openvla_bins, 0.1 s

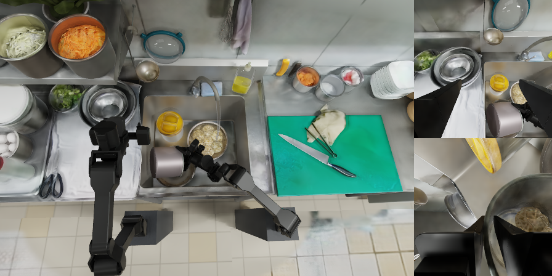R -151 55 1206, -87 -48 14, -33 75 57, 9. L -287 -45 835, -7 -57 82, 100 -1 7, 86. Camera 1403, 5 -30 -95

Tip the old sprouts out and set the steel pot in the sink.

129 128 131 121 125 131 0 128 128 128 128 128 128 255
